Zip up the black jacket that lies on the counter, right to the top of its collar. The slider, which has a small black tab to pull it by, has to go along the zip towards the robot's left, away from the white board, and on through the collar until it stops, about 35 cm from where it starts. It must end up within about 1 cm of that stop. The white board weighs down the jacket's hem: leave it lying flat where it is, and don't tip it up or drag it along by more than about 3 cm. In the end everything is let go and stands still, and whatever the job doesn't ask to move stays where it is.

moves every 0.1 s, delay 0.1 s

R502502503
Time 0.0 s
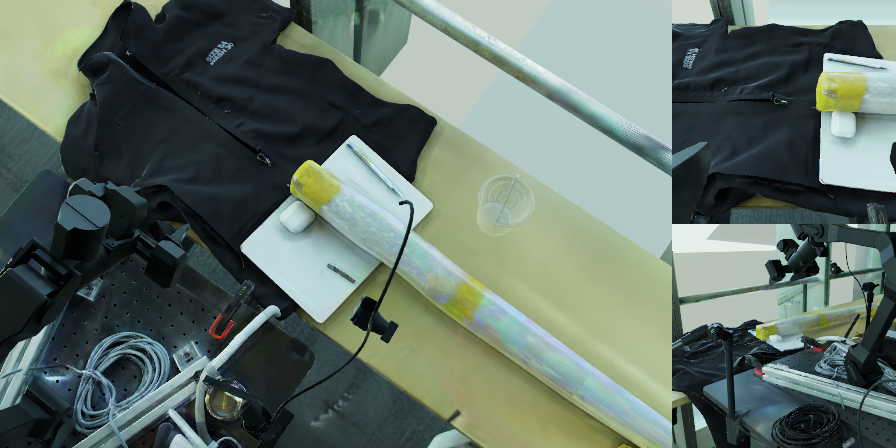C574 R442779334545563563581500442086

R507506511
R515513521
R521520531501501499500
R525528539
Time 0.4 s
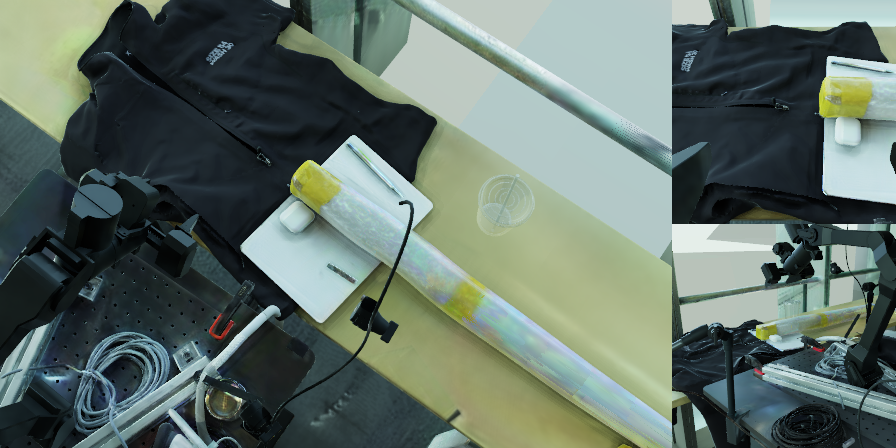C574 R445782340545563564582500442086

R526536544502501498500
R526544546
R525550545502501498500
R522554542
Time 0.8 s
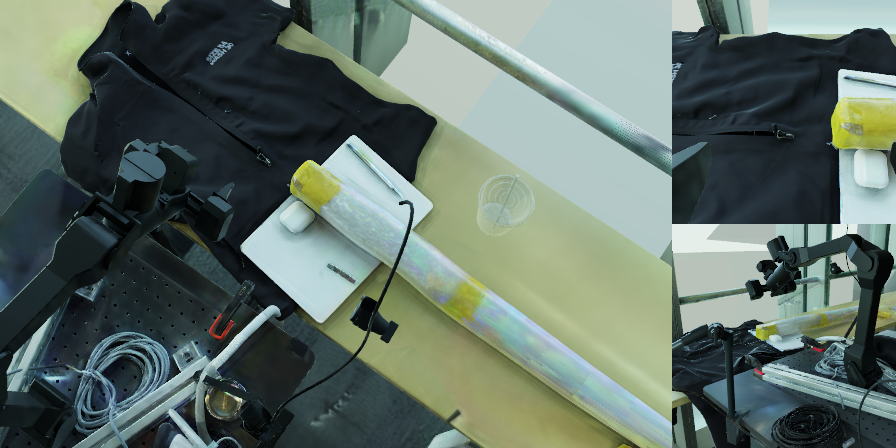C574 R456798357547561564581499442086

R518557537502501499500
R514556532502501499500
R510554526502501499500
R507549520502501499500
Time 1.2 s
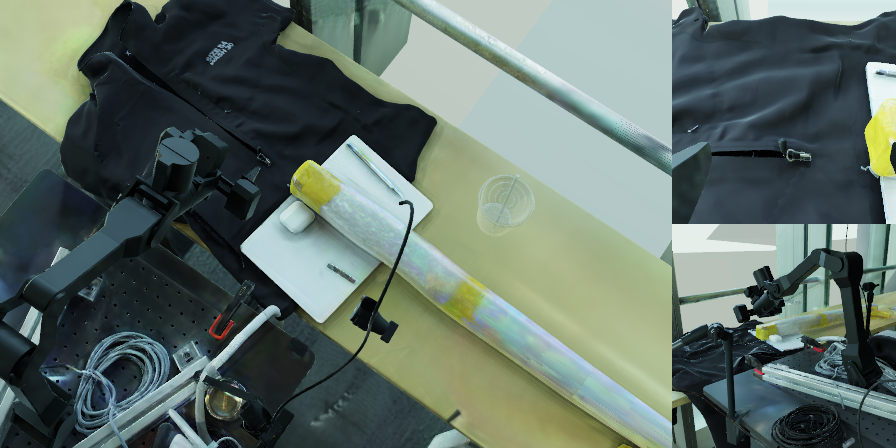C574 R462821372548559565581500441086

R504541515
R502531510501500499500
R501518505
R500508501
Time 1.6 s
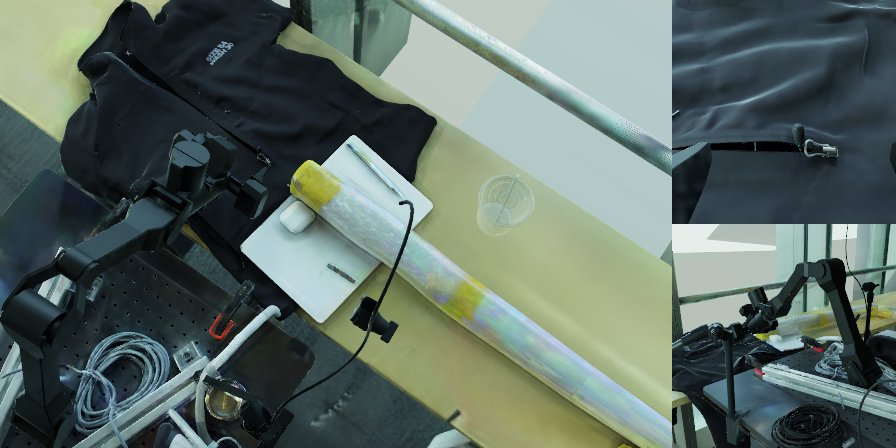C574 R463837377549557566581500441086

R501501500
hold
hold
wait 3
R503503503500500500460
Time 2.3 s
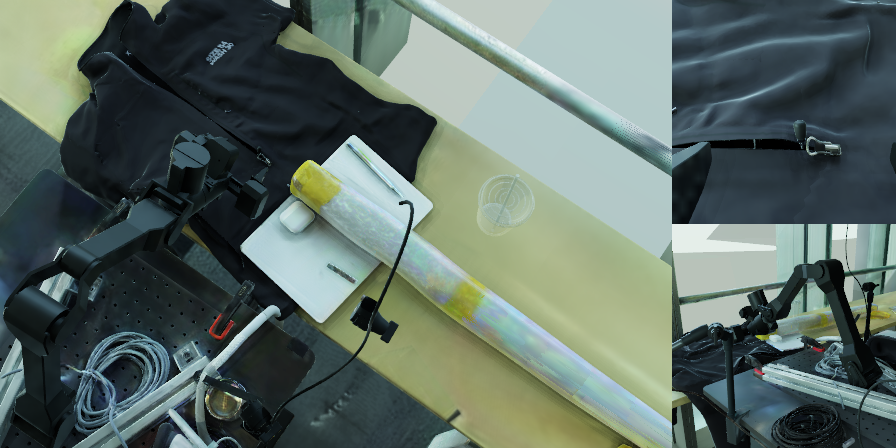C574 R463838377549557566581500441086

R505505505500500500460
R505506505500500500471
R505505505500500500493
R504505505500500500509
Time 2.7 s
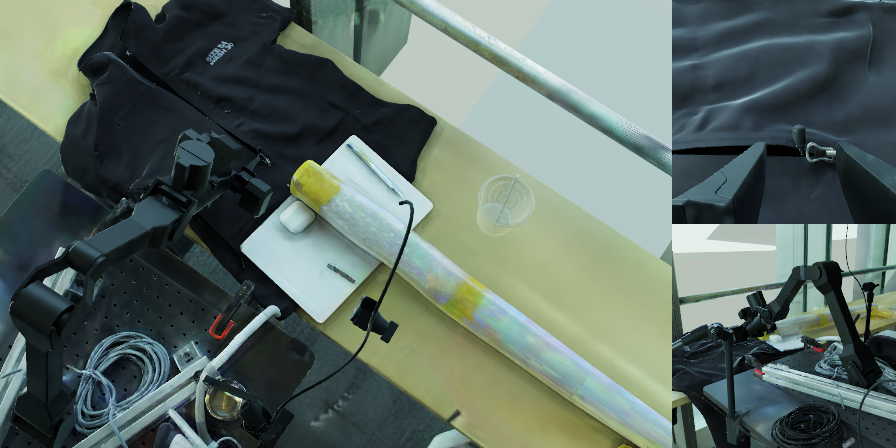C574 R465840379549557566580500440039

R504505505
R503503503
R502503503500500500485
R502503503500500500485
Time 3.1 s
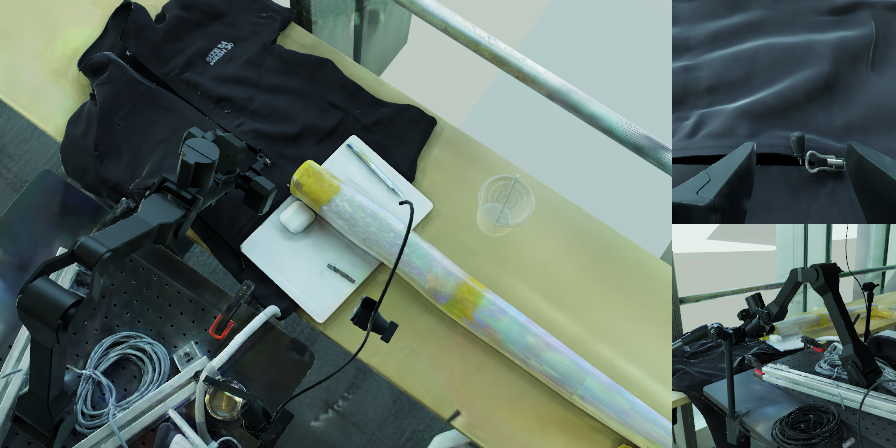C574 R466841380549557566580500440037

R502503503
R503503503
R503503503
R502503503
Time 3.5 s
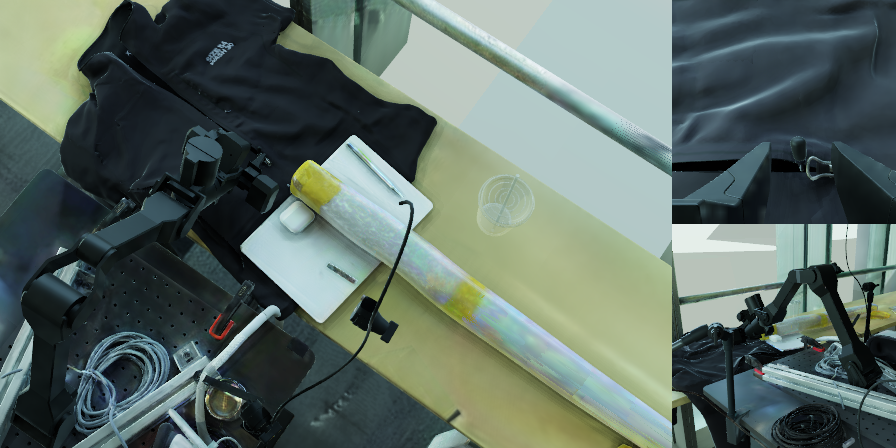C574 R467843381549557566580500440028

R502503503
R502503503
R501502502
R502502502500500500495
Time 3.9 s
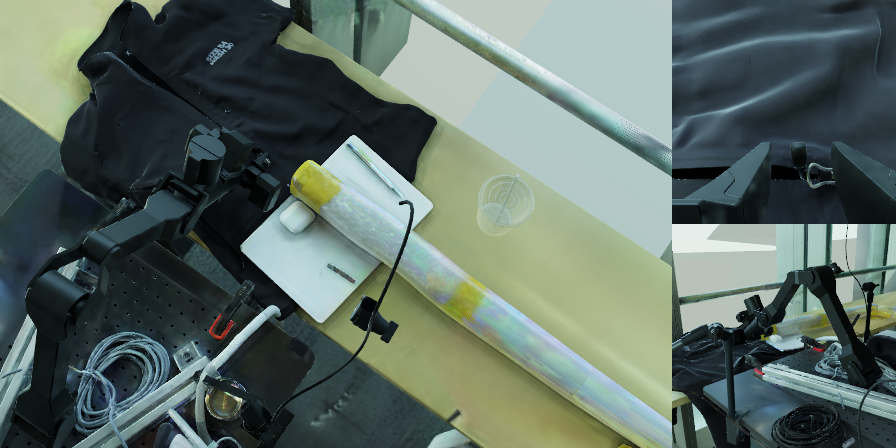C574 R468844382549557566580500440028

R502502502500500500495
R502503503
R502503502
R500501502500499499477
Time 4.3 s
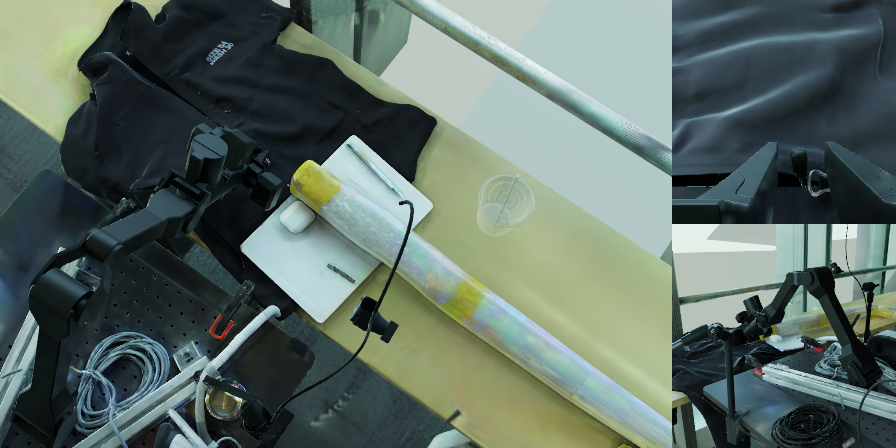C574 R469844383549557566580500440022

R500501501500500500477
R500501501500500500489
R499502500500500500494
R500502499500500500494
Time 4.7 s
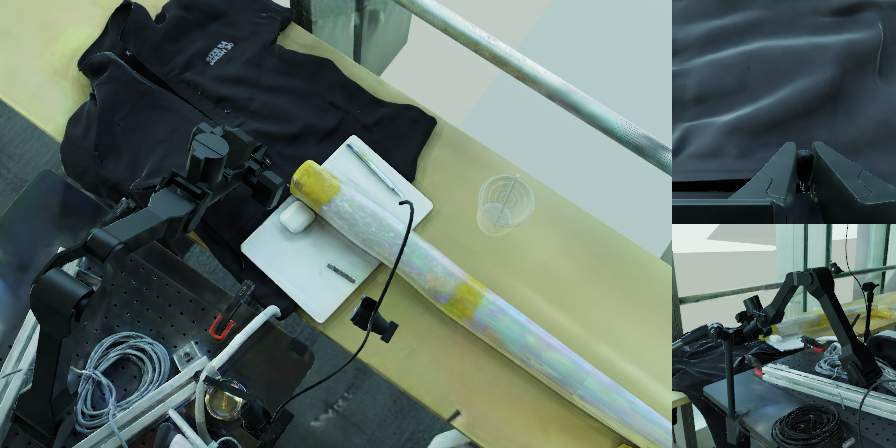C574 R470844384550556566580499440006

R499501499500500500494
hold
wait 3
R496500503500499500494
R491500507
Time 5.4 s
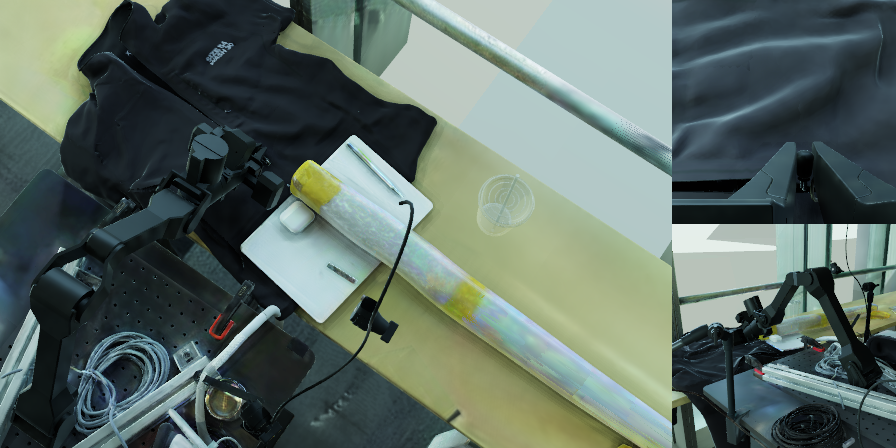C574 R470844384550556566580499440006

R488499510500498500494
R487498511500497500494
R487499511500497500494
R487499510500497500494
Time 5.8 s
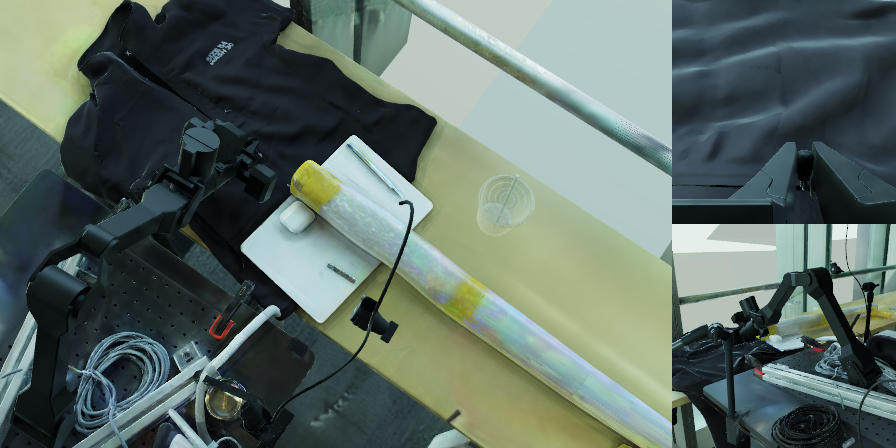C574 R465844387548556567582499442006

R487498511500497500494
R490499508
R490499508500498500494
R489500509501497500494
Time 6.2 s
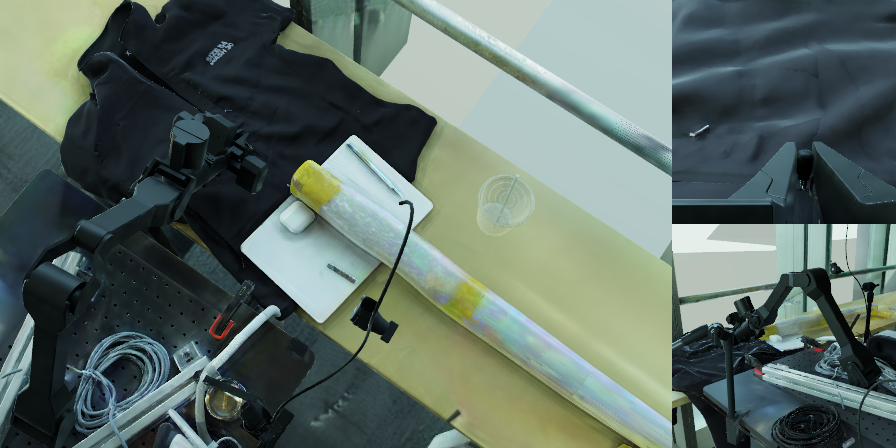C574 R461844391546556569583499445006

R487499511501496500494
R486500511500496500494
R487499510500497500494
R487499510500497500494
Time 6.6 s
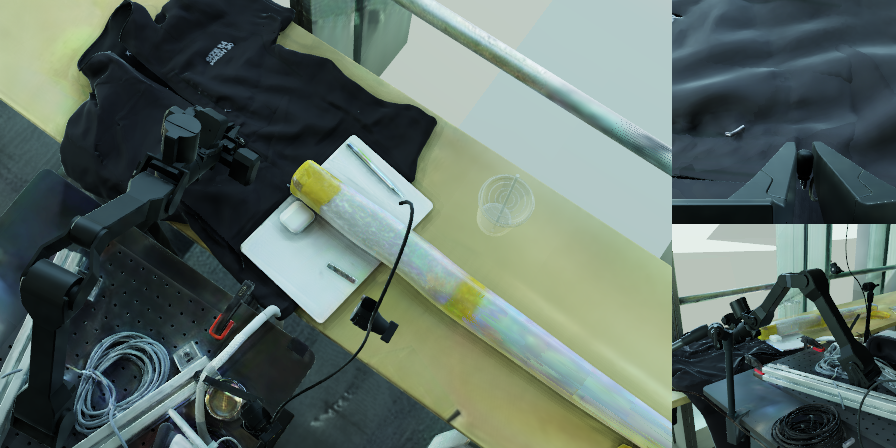C574 R456844394543556571586499448006

R488499510500497500494
R490499509
R490499509501498500494
R488499510501497500494
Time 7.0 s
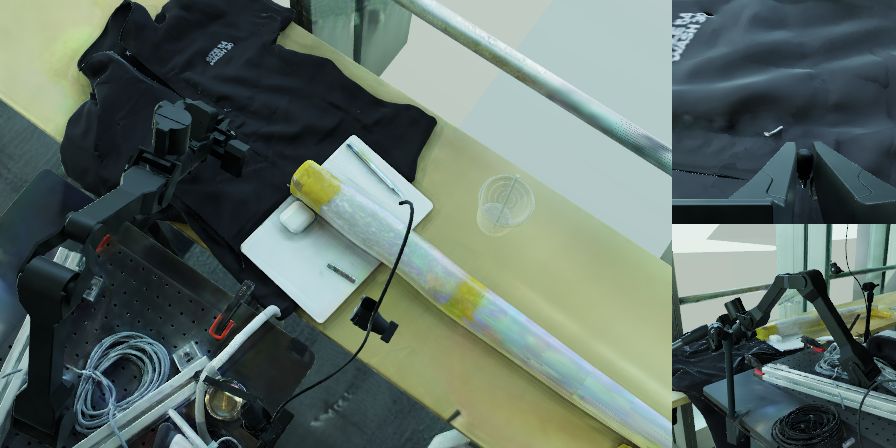C574 R452844398541556572587499451006

R487500510500496500494
R487499510500496500494
R487498511501497499494
R487499511501497500494
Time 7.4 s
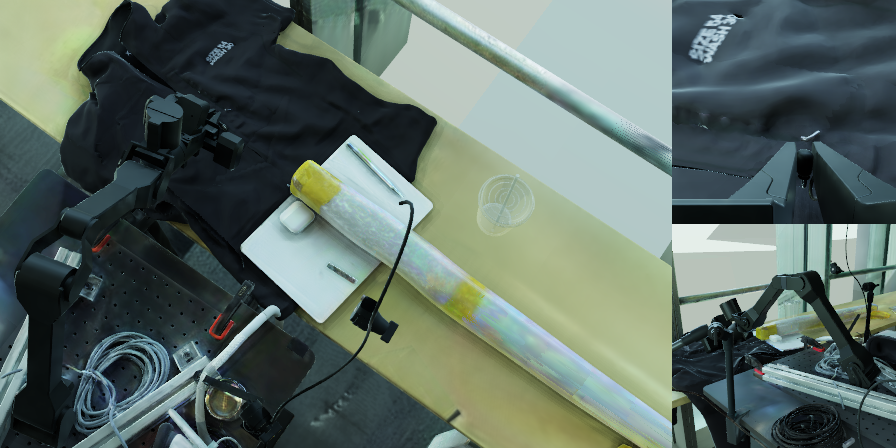C574 R447844401538556574589499454006

R487499510500497500494
R490498508500497500494
R489499509501497500494
R488499509501497500494
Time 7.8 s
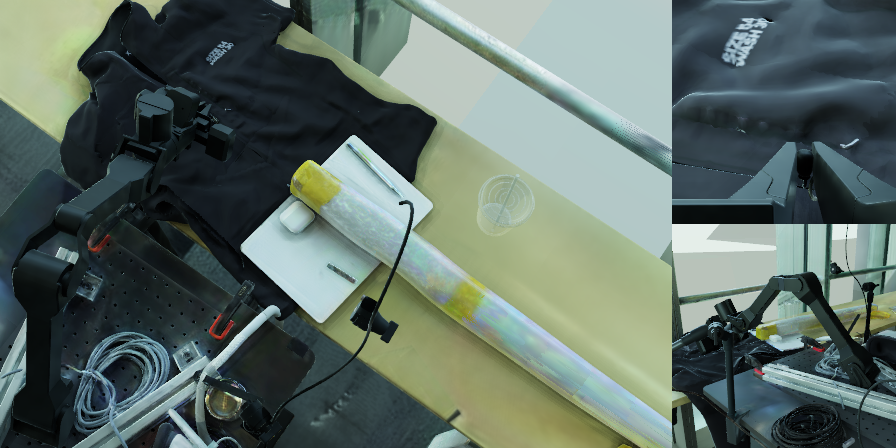C574 R443844405536556575590499457006

R487499510501497500494
R487497511501496499494
R487498511501496500494
R487497511501497500494
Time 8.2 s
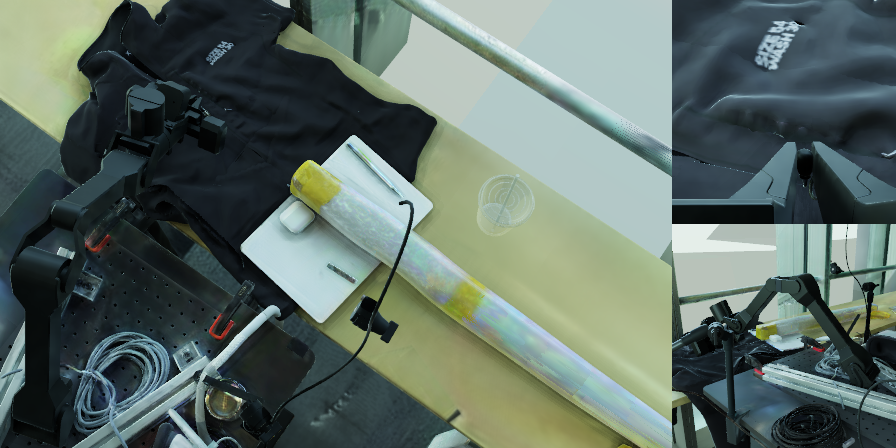C574 R438844409533555577592500461006

R487498510500497500494
R490498508500497499494
R489499508501497499494
R489498509501497500494
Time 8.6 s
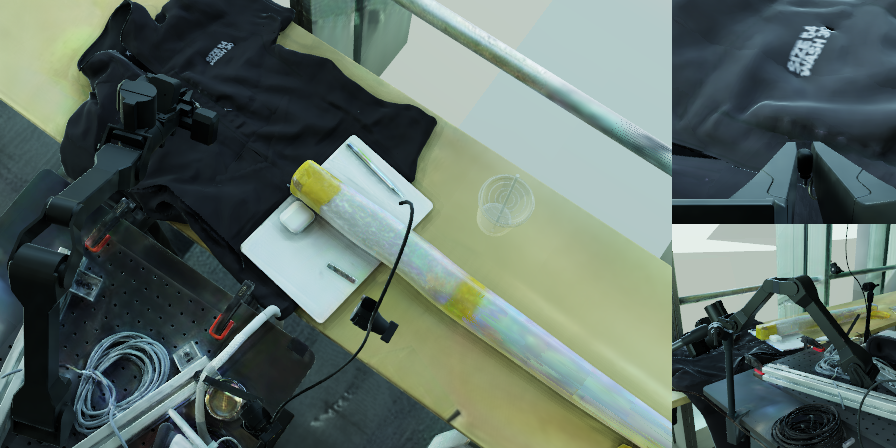C574 R434843412530555578593499464005

R487498510501496500494
R487498511501496500494
R487498511501497500494
R487497511501497500494
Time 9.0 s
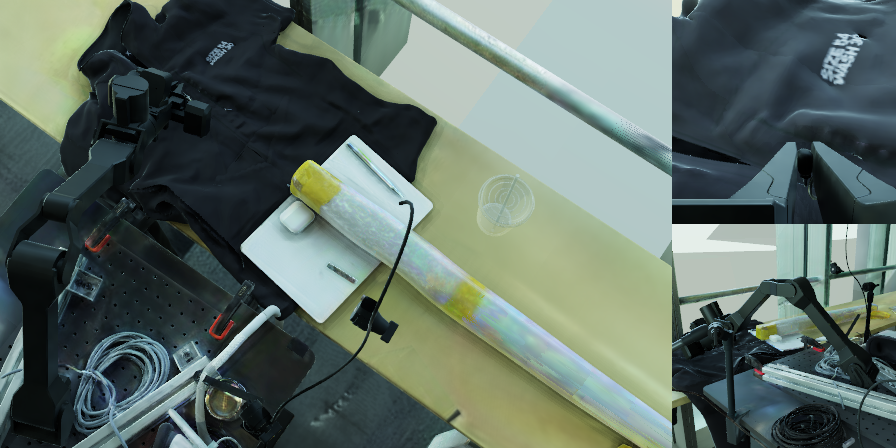C574 R430843416527555580595500469005

R487497510501497500494
R490497508501497499494
R489497508501497499494
R488497509501496500494
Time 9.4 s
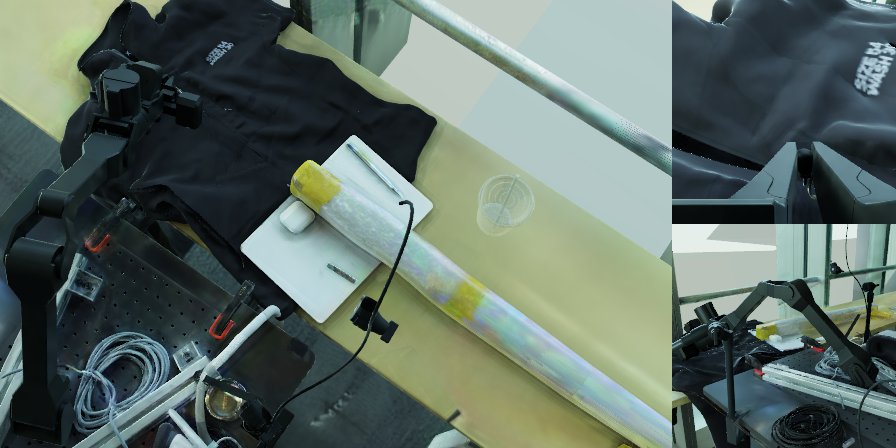C574 R425843419524554581596499472005

R487497511501496500494
R486498510501496500494
R486497510501497500494
R487497510501497500494
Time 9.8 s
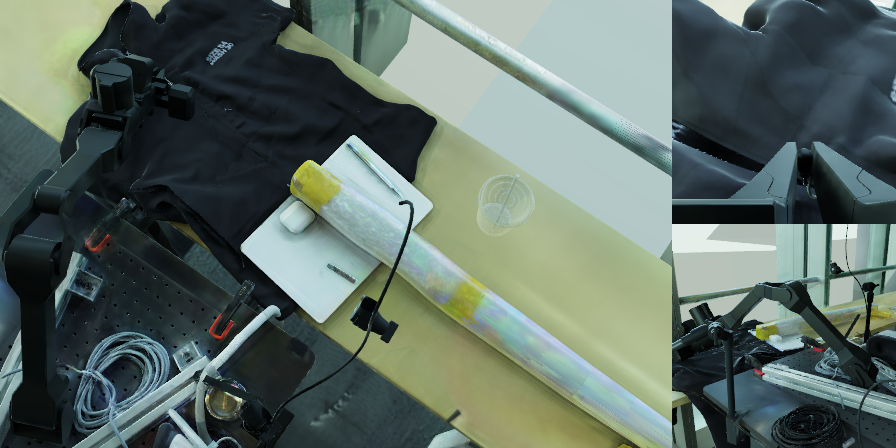C574 R421843423521553582597499476005

R486497511502496500494
R488497509501497499494
R489498508501497500494
R488496509501496500494
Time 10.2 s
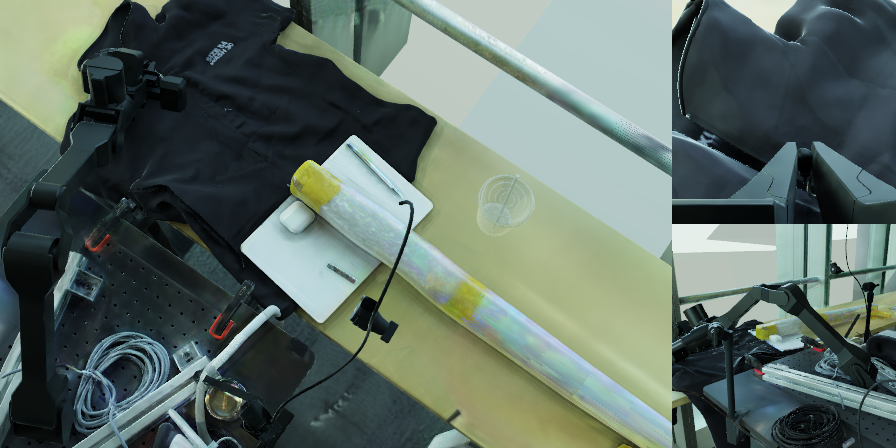C574 R416842426517553583598500480005

R487496510502496500494
R486496510502496500494
R486496510501497499494
R486496510501497499494
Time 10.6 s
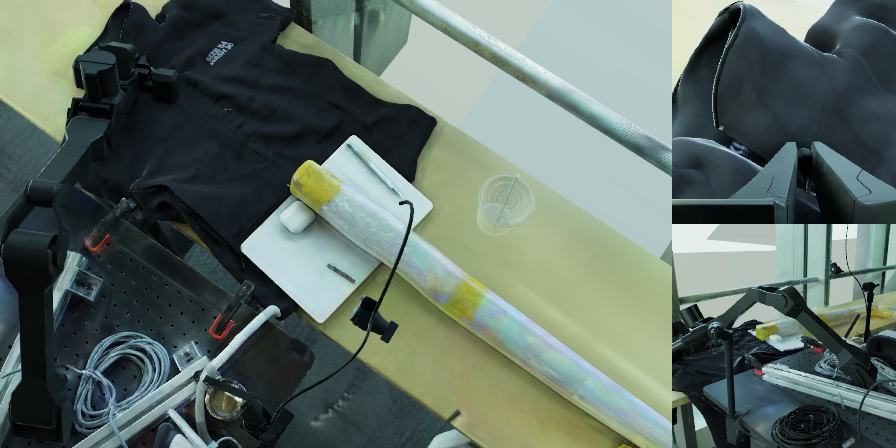C574 R411842430514552584599500484005

R486496510501496500494
R489497509501497500494
R490497508502497500494
R491496507502497500494
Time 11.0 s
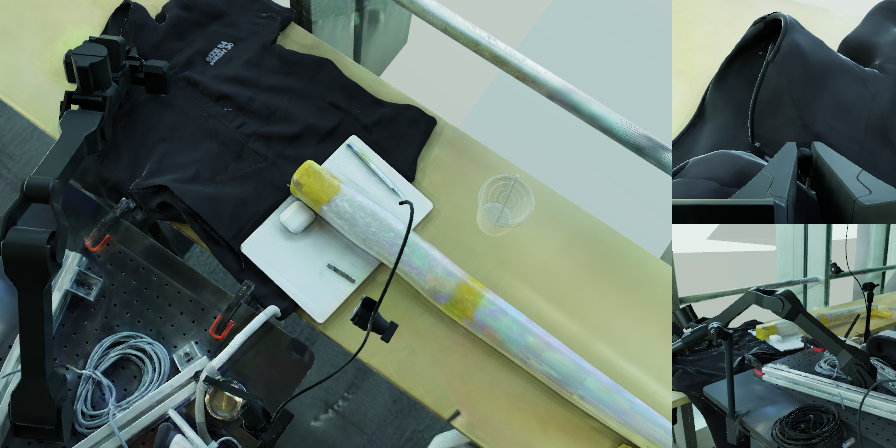C574 R407842433510551585599500488005

R491497506
R492496507501498500494
R492496507
R493496505501498500495
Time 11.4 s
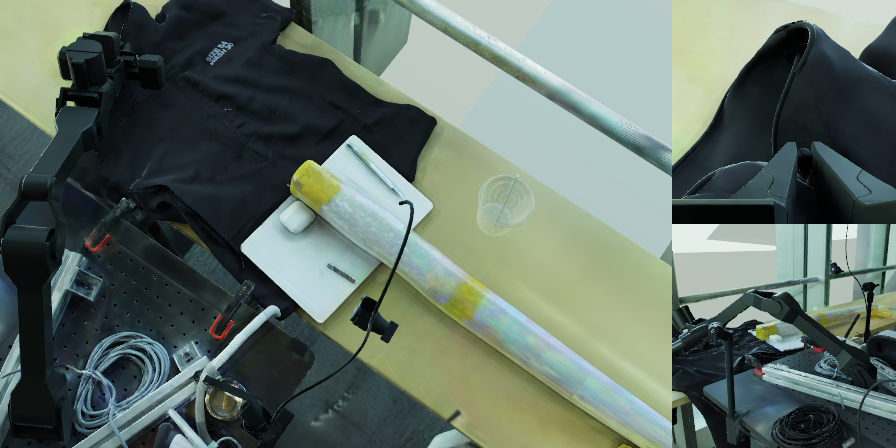C574 R404841435508551586600500491005

R493496505501498500494
R494496505
R494496504502498499494
R495495504
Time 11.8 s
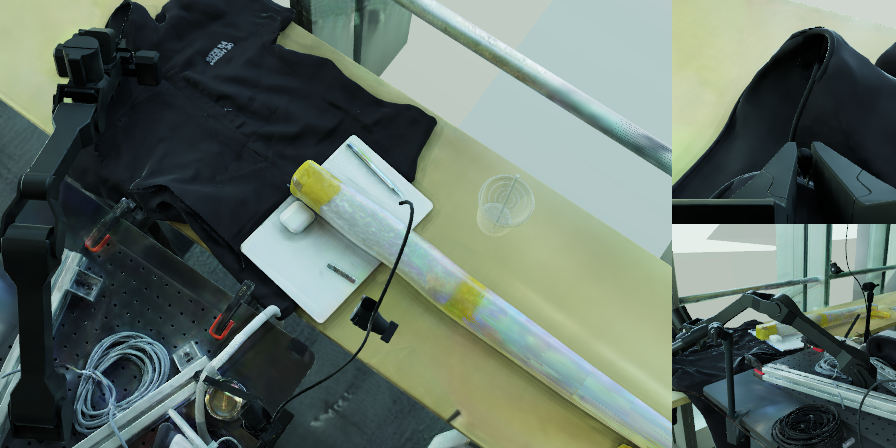C574 R402841437507550586600500492005

R495496504501498500495
R495496504
R494496504
R495497504501499500495
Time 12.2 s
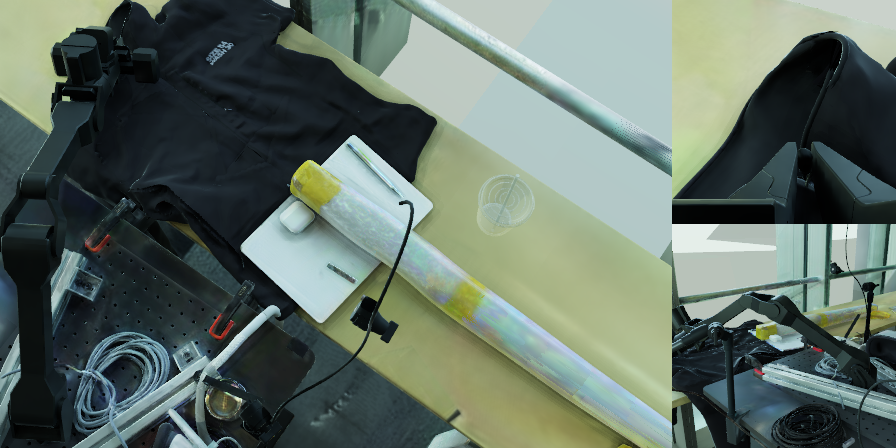C574 R400841438505550586600500494005

R494496504
R494497504501498500495
R494496504
R495495504502498500495
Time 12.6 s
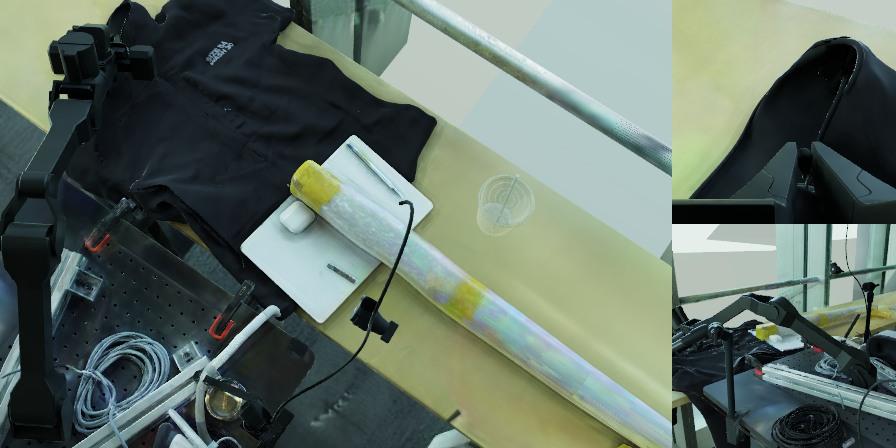C574 R399841439504550587600500495005

R495495504
R494495503
R495496502
R497494502
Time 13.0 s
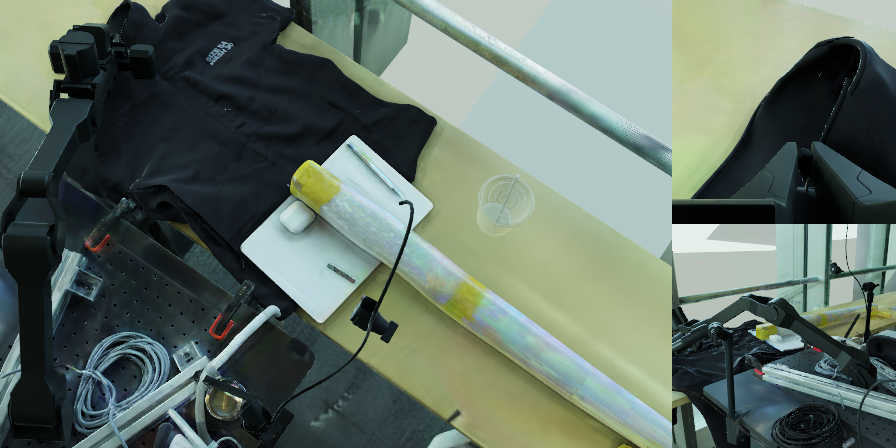C574 R399841440504550587600500495005

R497495501
R497495501
R496495502
R497497501
R497496501
R497497501
R497497501501499500525
R497497501501499500525
R497498501500499500521
R504499500
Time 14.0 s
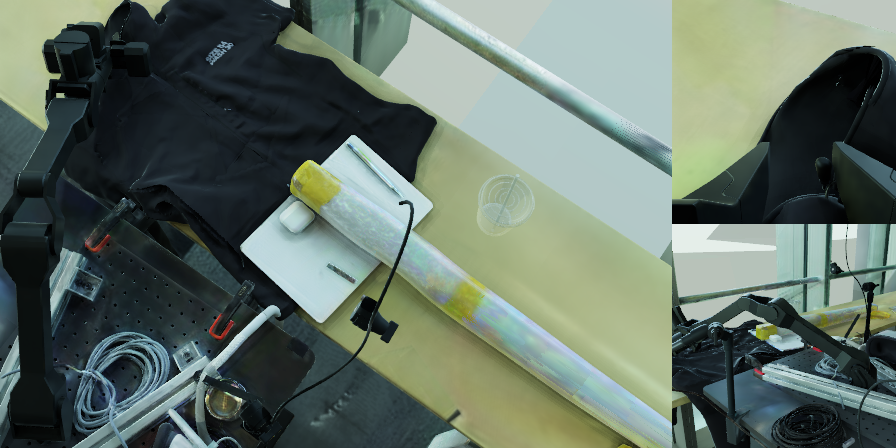C574 R396840440501548587600501498030

R504500500
R502502499
hold
R500494494499500500505
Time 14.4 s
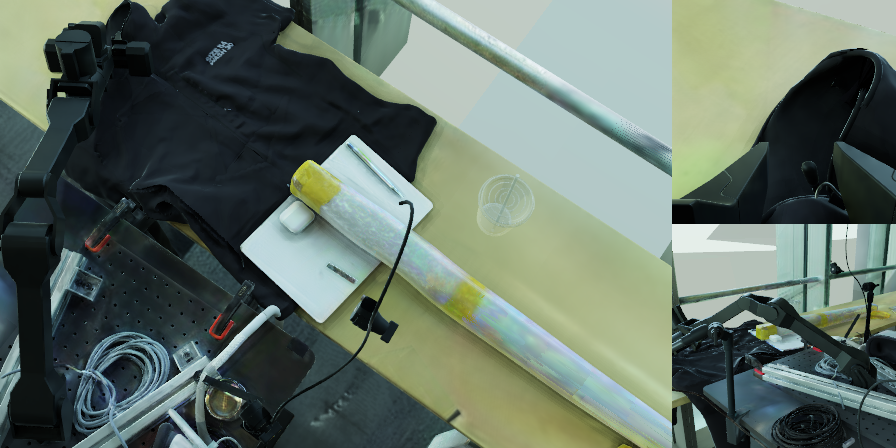C574 R397840440502549587600500498031

R500485489499500500505
R500471482496500500516
R500464476493500500512
R500466475490500500514
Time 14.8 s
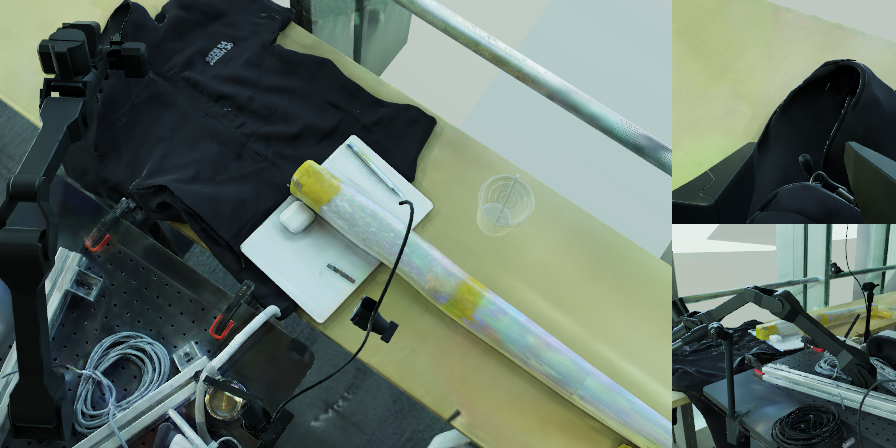C574 R396833435502552585600500498046

R499470478488500500507
R499480485490500500509
R500485490493500500500
R500493496
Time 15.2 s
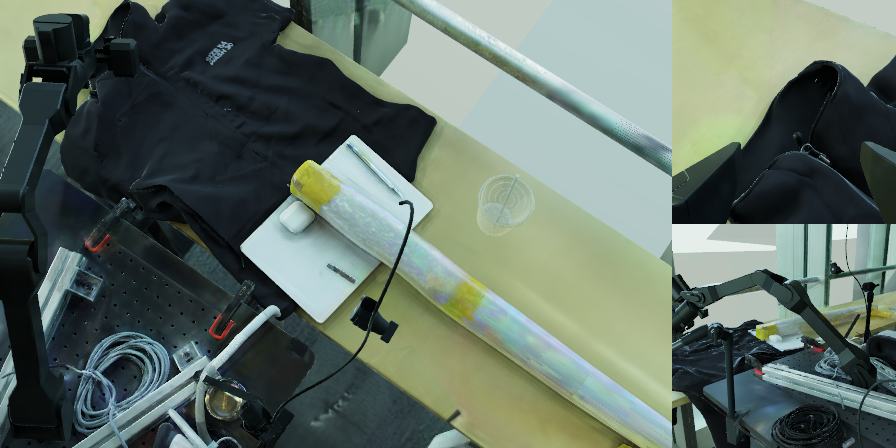C574 R396822428502563577600500498058

R500498499
hold
hold
hold
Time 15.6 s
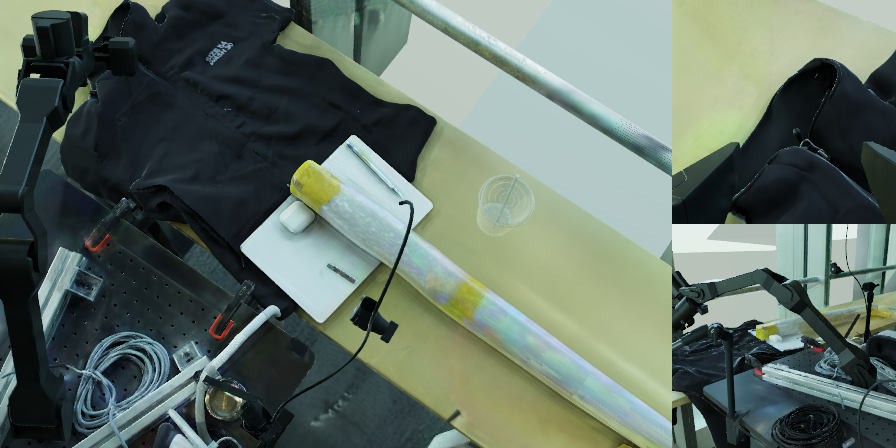C574 R396821427502565576600500498058

hold
hold
hold
hold
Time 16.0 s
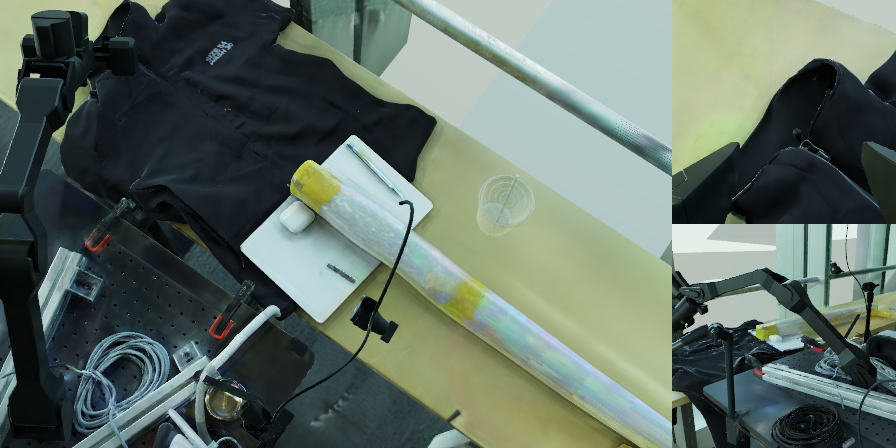C574 R396821427502565576600500498058

hold
hold
hold
hold
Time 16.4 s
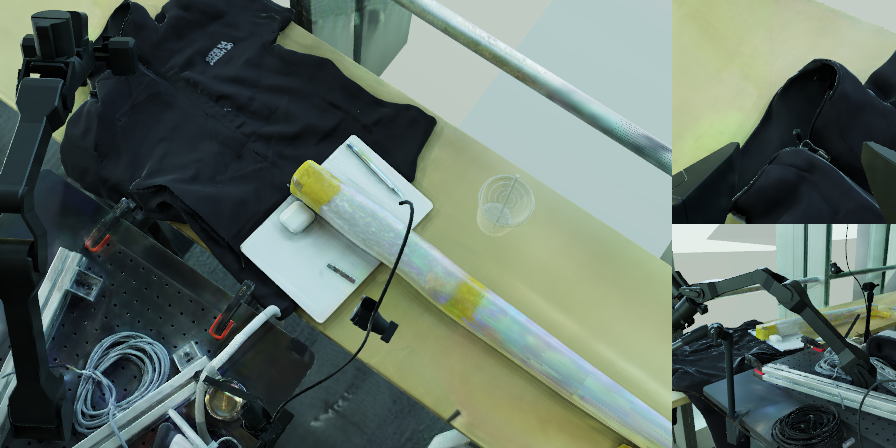C574 R396821427502565576600500498058

hold
hold
hold
hold
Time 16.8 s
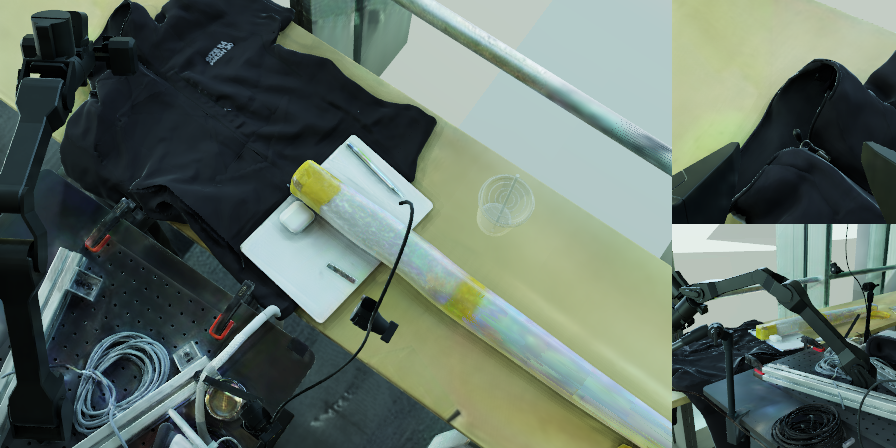C574 R396821427502565576600500498058

done
